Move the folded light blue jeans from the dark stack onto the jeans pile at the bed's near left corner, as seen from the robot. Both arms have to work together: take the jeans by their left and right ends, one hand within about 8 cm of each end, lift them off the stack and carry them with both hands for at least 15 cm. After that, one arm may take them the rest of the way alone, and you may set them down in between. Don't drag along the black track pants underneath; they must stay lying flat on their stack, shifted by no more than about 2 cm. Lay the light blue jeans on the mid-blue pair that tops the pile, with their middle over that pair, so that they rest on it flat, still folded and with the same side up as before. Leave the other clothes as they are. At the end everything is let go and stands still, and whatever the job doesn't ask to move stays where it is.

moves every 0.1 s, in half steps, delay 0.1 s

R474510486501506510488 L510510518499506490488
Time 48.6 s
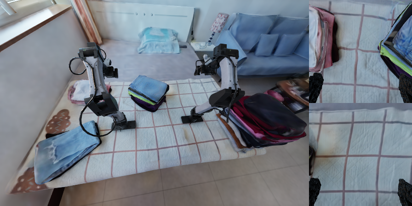C556 R600617407494588547600502509094 L423617385495590543599500512094

R449520474499512518488 L519518535501512480488
R444518470501514520493 L523522540501516476493
R436508467506520525487 L527522548504520472487
R434506466508526527488 L531518553507522469487
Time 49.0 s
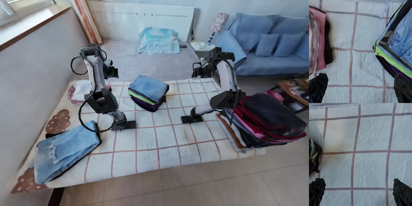C556 R592622403489589545599510505077 L426620389505591541599491507077

R441506471506524527494 L529514549506520473493
R439508473506526527487 L531516553506522471487
R439510475506528529487 L532512555509524469487
R443510476504526527493 L529506551510520471493
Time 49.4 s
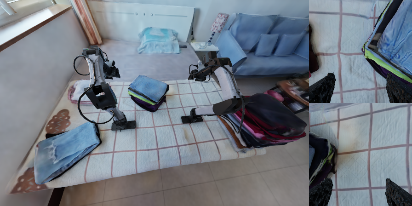C556 R580626397481587546597522498059 L430626396521590538597477500058

R447508476506530527487 L530504555512522469487
R443508476506532529487 L532500559515522468488
R449508478506528525493 L530496555514520470493
R448506480506532527488 L530498557512520469487
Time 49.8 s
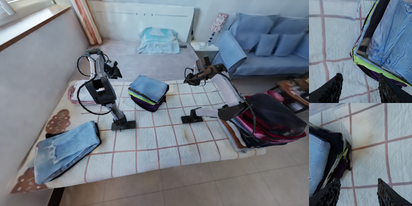C556 R569629390474585546594534491047 L433631403537586535593464492046

R446508482508534529488 L532496557513522467487
R450508485506532527493 L529494553514520470494
R450506485506534529487 L533498553513522467488
R445504486508538531487 L537498554513524466488
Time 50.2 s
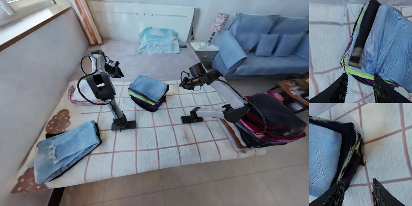C556 R559633386469582548588544482029 L436634410550580532586452485029

R451504487508534529493 L535494552513522467493
R451504489508536531500 L537498550511522465500
R452500493508536531500 L538496544509522465500
R453500491508534531500 L540494544509520467500
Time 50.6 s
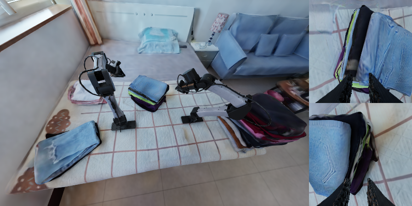C556 R549637380465578551581553475023 L438638418562572530578442477022

R470494500508528525500 L537490526506516473500
R477494507507528521500 L536488513504514474500
R479496507507524519500 L533484511504514474500
R476500501506520515500 L530486514501514476500
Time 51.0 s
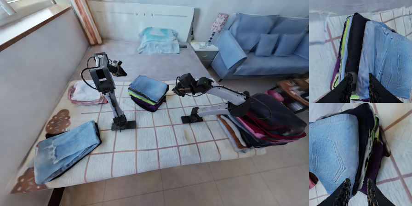C556 R543637378461574555572562469023 L441639423569566529572437471022

R480502501504518513500 L531492511499512476500
R483500504505516511500 L532492505497512477500
R487500504505516509500 L530488500497510479500
R490502503505514507500 L528486504499510480500
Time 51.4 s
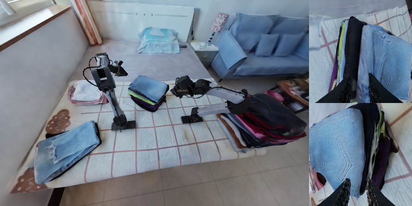C556 R539638377460572557567565465023 L442641426574562526567433468022

R490502503505512507500 L526488502499508480500
R490500503505512507500 L526488502497508479500
R495500505505510505500 L524486499497506481500
R499500508506508503500 L523484497496506483500
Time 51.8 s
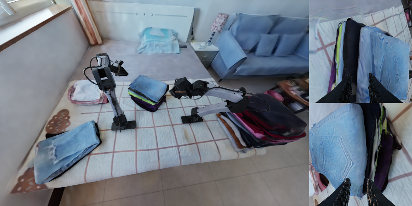C556 R537639376459571558564567463023 L443642427576559525564431466022

R503498508506508501500 L521484495496506485500
R503496507506506501500 L519484495496504487500
R503496507506506501500 L519486493496504487500
R503496507506504501500 L519486493496504487500
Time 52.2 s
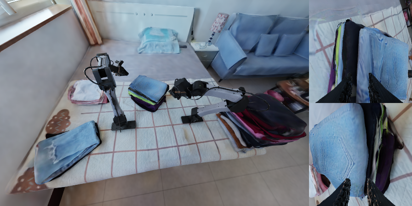C556 R537639376459570559563568463023 L444641427577558524563431466022

R505498507 L517488494497504490500
R503498505 L511492495497502492500
L507496495
L502498498
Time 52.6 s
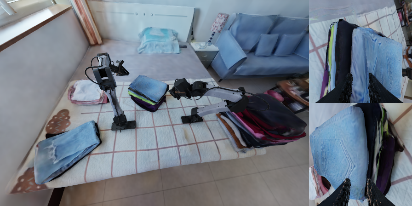C556 R537639377461569561562569463023 L446640427581555522559427465022

hold
hold
hold
R489518508 L512518498495504503500
R475536521 L525536494493510505500
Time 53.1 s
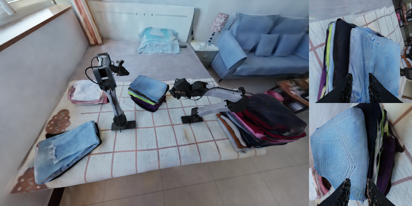C556 R537639377460568561562569463023 L446640427581554522559427466022

R477534519 L523536493493508505500
R469536522 L524548489491510509500
R465534521 L518554488488508510500
R467536521 L516556490490508511500
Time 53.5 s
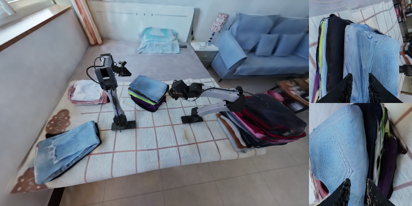C556 R534645380461568563561570463023 L451642426582555516557425465022

R474528514496494499500 L509550493492506511500
R474522510496494499500 L505548497494506511500
R475520508496494499500 L502544498496506512500
R477524509496494497500 L502544498496506512500
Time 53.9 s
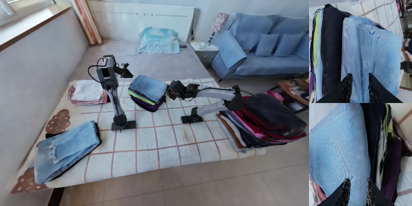C556 R531648383461567563561570463023 L454646424582556511556425466022

R480526509496494497500 L505544497496506512500
R483526508496494497500 L503542496496506512500
R483526508496494497500 L503542496496504512500
R483526508496494497500 L500542498496504512500
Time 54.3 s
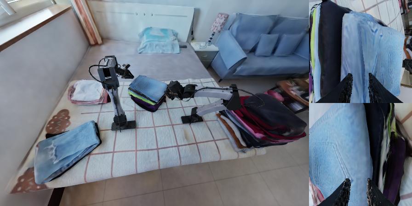C556 R529650384461567563561570463023 L456648424582557508556425466022

R485522506496494497500 L498540498499504510500
R489518505496494497500 L496534499499502510500
R492514501496494497500 L494532499499502510500
R494514501496494497500 L492530501499502510500
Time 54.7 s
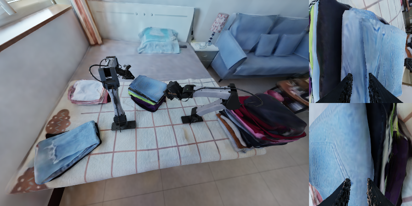C556 R528651385461567563561571463023 L457650424581558507556425466022

R494514499494494497500 L492528501499502508500
R496514499495494495500 L492526501499502508500
R496512499496496497500 L492524499501500508500
R496506497 L494518499501500508500
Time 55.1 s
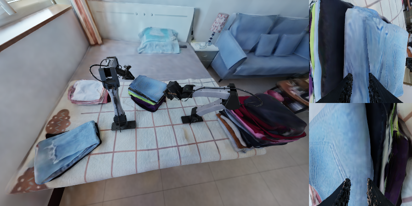C556 R528653385461568562562569463023 L457651424581559506557425466022

R498502498 L494512499
L496500501
L498496502
L500494500
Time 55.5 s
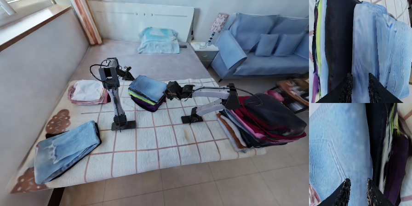C556 R527653385460568561562569463023 L456654424579561506559427466022

L500492498
L502492498
L502492498
L502492498
L502492498
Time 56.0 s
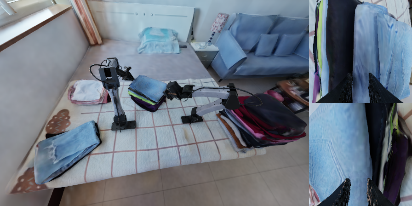C556 R527653385460569561562569463023 L456654424579561506559427466022

L502492498
L502494498
L502494498
L500492498
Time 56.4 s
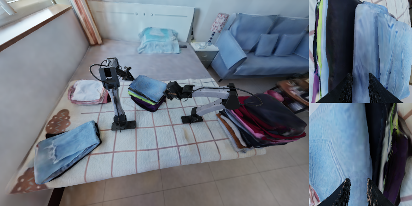C556 R527653385460569561562569463023 L456654424579561505559427467022

L500492500
L500492500
L500496500
hold
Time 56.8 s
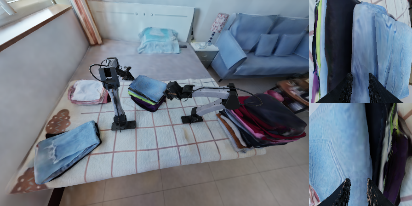C556 R527653385460569561562569463023 L456653424579561506559427466022

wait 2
R495506503 L507504497
R491510507 L509510495
R489514506 L511510495
R489514508 L513514496
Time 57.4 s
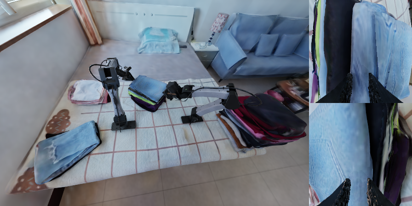C556 R527654385460569561562569463023 L456654423579561507560428465022

R485516508 L517518492
R484516510 L519518493
R482516510 L522520491494502497500
R478514511 L524522489492504497500
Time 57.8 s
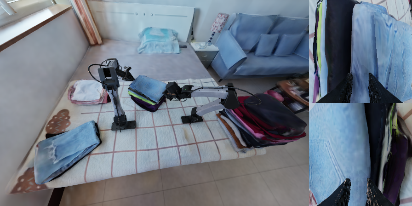C556 R527655385461569561563568463023 L456654423578562510561429464022

R478512509499498504495 L524520487490504497495
R478508509499498504495 L524520487490504497495
R481508507499498504494 L522518487490504497494
R483510508500498502494 L522520487490504497494
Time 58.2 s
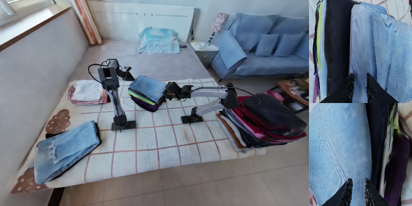C556 R526655385461568562562569463017 L457654423578562511561429463016

R483510508500498502494 L522520489488504496494
R483510506500498502495 L520522489488504496495
R481508505499498504495 L522520487488504496495
R481506505499498504495 L522518485486504496495
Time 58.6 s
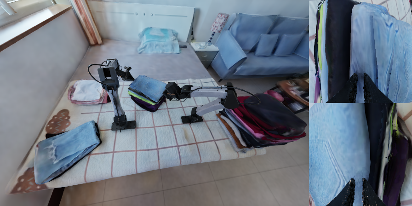C556 R527656386462569562563568463010 L456655424577562511562431463009

R479502507499498506495 L524516485487504494495
R479504507499498506495 L524516485487504494495
R479502507499498506495 L522516485487504494495
R479502505499498506507 L522516485487504494507
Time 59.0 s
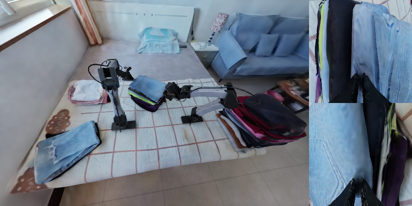C556 R527656386462569561564568463010 L456655424577562511562430463008

R479502507499498506500 L522516485487504494500
R479502507 L522516485487504494500
R479504507499498506500 L522516485487504494500
R479502507499498506500 L522516485487504494500
R479502507499498506500 L522516485487504494500
R479502507499498506500 L522516485487504494500
R479502507499498506500 L522516485487504494500
R479502507499498506504 L522516485487504494504
R479502507499498506500 L522516485487504494500
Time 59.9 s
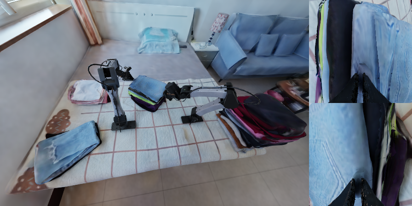C556 R527656386462569561564568463010 L456655424577562511562431463008

R479502507499498506500 L522516485487504494500
R479502505499498506500 L522516485487504494500
R479502507499498506500 L522516485487504494500
R485466504499498506500 L516476490493504505500
R492432503499498506500 L509438495499504518500
R488410502 L503412492508504531500
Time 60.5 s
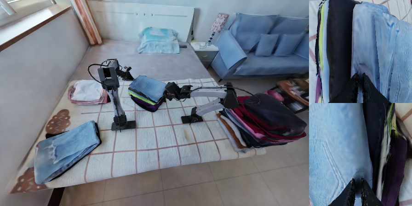C556 R527655386463570561564567462010 L456653424575565511563432463008

R484396500499496506500 L494396489515502538500
R469414493501496508500 L477414478520498543500
R455436489503494510500 L457430474521496548500
R439456485503494510500 L436434471523492548500
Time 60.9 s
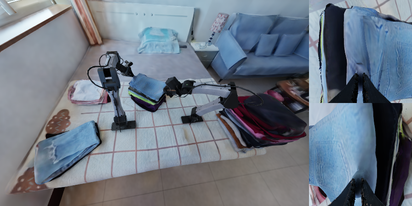C556 R525646386463571560565566462010 L456641422561578515575450456008

R428458482506494515500 L424434469525492548500
R437452487506496517500 L434448478521494537500
R433446488509498522500 L430448482523496538500
R423442491511498524500 L419446484527496540500
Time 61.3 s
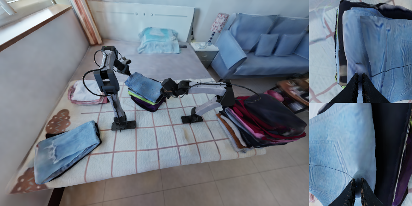C556 R518647382462572558567565463010 L450634416546586521583467455007

R424442493513498524500 L421446489527496536500
R418446492512498526500 L417432484530496541500
R416446492514498528500 L413428483532496545500
R426446493512500526500 L423438491529496540500
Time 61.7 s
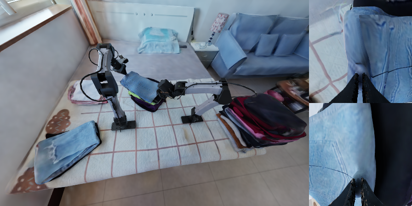C556 R510648380458569559565568466010 L442628412532591528587483454007

R420446493514498528500 L419432488530496545500
R416446494514500532500 L415432488529494549500
R419448498512500532500 L420442495526494544500
R500500500500500500500 L500500500500500500500
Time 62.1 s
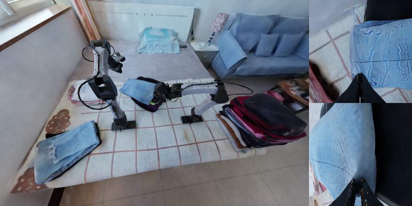C556 R504650378456567560565570470009 L435619407517591537588503453002

R500500500500500500500 L500500500500500500500
L499508504
R501496496 L489508505
R501496496 L489508506
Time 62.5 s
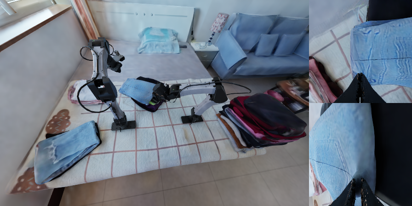C556 R503650378456567560565570470009 L436619406518591538588503452002

R499494496 L489506506
R499494496 L489506506
R499494496 L478524513496494487514
R501494496 L467544517494492471506
R500494498 L460562523492490458506
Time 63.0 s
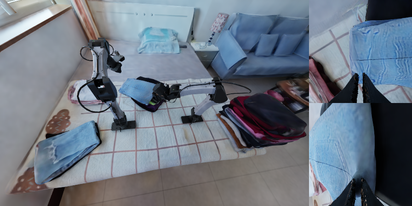C556 R503650378456567560565570470009 L434620405521591537589498454012

R500494498 L461570531493492452500
R500494498 L468568540497496451509
R500494498 L471560544501498450506
R502494500 L470558542503498450500
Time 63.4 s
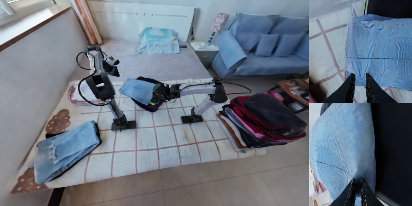C556 R503650378456567560565570470009 L428631407540586531588472462019

R502496500 L470560540503496450500
R500496498 L473558534503496452500
R500496498 L475550531504498456500
R500494500 L478540527505498462500
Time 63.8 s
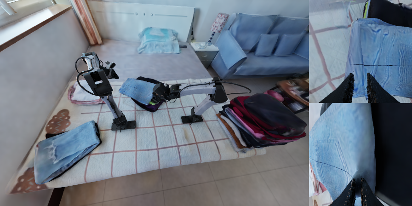C556 R503650378456567560565570470009 L424640411558575532581451467019

R502496500 L485526520506500475500
R500496500 L488522516505500479500
L490520515503500478500
L486524512501498478500
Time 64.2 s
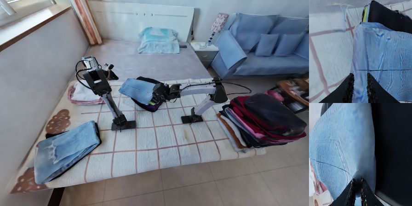C556 R503650378456566560565570470009 L423643413565568533576444467019

L484526512499498480500
L485520508499498480500
L487516508499498480500
L485516508499498480500
